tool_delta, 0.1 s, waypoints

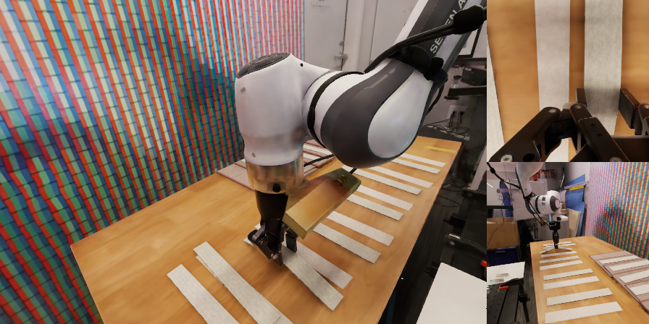R 48 358 336, 7 100 4, -76 8 -64, 33. Camera 396, -4 43 90, 100 9 0

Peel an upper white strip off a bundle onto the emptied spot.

R495510509499499497467
